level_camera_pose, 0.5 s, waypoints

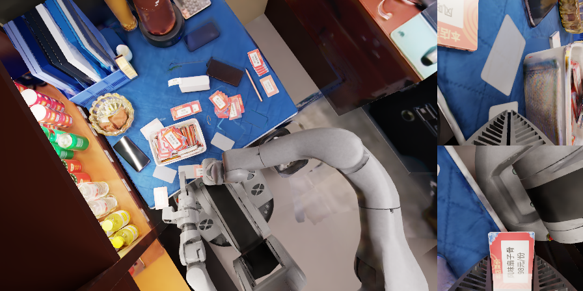R -58 1063 -12, -27 96 1, 6 2 -100, 50. L -153 1063 -28, -19 58 80, -10 -82 57, 0. Camera 1080, 0 100 9, 100 0 0
R485766247473596501506502400050 L462766243481558580490418557000

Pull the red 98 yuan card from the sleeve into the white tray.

R486765247473596500506502400047 L462766243481558579490419558003
